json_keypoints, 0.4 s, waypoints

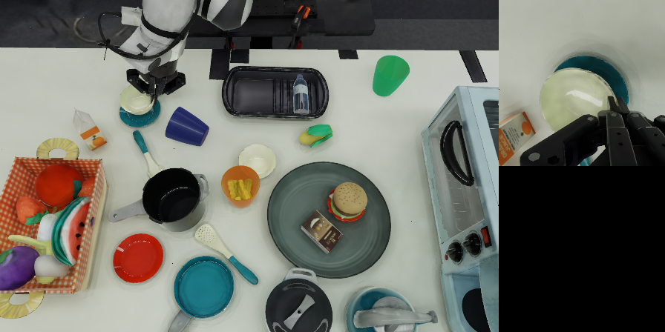R 428 -276 41, 3 -31 -95, -17 93 -31, 3. Camera 972 -54 749, -45 0 -89, 1 100 0
{"arm": {"points": [423.6, -238.1, 154.9, 429.5, -286.6, 44.7, 425.6, -264.8, 37.4]}}

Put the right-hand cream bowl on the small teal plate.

{"arm": {"points": [425.1, -238.7, 140.3, 433.1, -287.1, 30.3, 430.0, -268.4, 23.8]}}
